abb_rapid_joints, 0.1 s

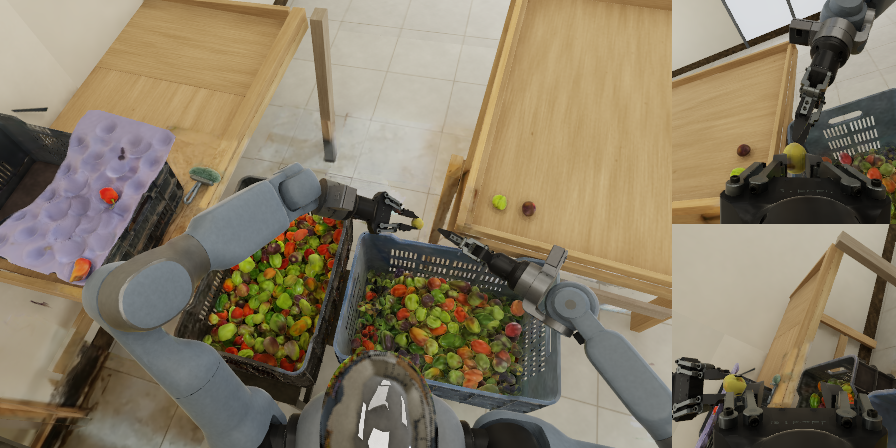R joints -105 11 71 126 142 -23 -3, 449 -159 267, 62 77 -16, 25 -38 -89, 60. L joints 89 69 -58 -100 -99 -23 42, 448 -91 317, 4 -83 -55, -90 21 -39, 19. Camera -5 1 1161, 47 9 -88, 4 -100 -8
T_ROB_R: MoveAbsJ [-105.3,10.8,70.9,126.2,141.7,-23.3,-2.9], vmax, fine, tool0;
T_ROB_R: g_MoveTo 59.5;
T_ROB_L: MoveAbsJ [89.4,69.3,-57.6,-99.9,-99.0,-23.3,41.6], vmax, fine, tool0;
T_ROB_L: g_MoveTo 19.3;

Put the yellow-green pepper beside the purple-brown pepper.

T_ROB_R: MoveAbsJ [-104.7,15.5,72.7,130.6,143.5,-23.7,-6.2], vmax, fine, tool0;
T_ROB_R: g_MoveTo 60.4;
T_ROB_L: g_MoveTo 12.4;
